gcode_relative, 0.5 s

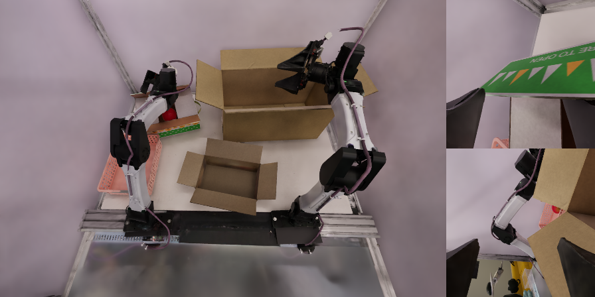R 396 -207 420, 44 90 -6, 23 -18 -96, 87. L 570 323 207, 75 59 -31, 23 -67 -70, 87. Camera -128 -5 838, 50 -1 -87, -2 -100 -1

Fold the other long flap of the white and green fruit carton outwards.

T1 G91 G1 X0.0 Y0.0 Z0.0 A0.0 B0.0 C0.0 S86.2
T2 G91 G1 X62.8 Y18.4 Z6.0 A0.5 B-4.0 C-2.8 S86.6
